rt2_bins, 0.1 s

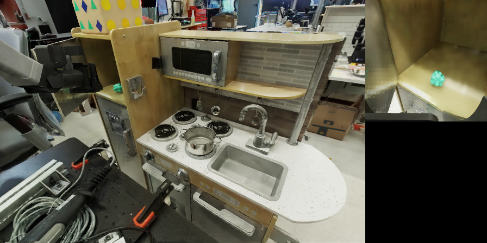R 472 371 324, 78 56 -28, 58 -82 0, 57. Camera 194 -328 580, 63 55 -54, 64 -77 -4

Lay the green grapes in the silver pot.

0 132 130 126 127 130 125 46
